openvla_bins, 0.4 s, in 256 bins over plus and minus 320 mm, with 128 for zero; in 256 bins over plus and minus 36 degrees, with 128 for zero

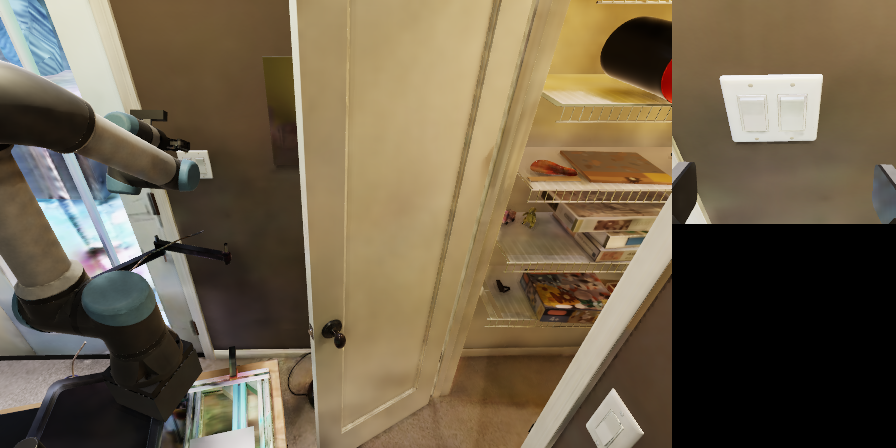R -512 -234 1172, 0 -2 100, 100 2 0, 85. Camera 1799, 0 -82 -58

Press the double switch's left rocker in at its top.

126 128 128 132 126 124 255
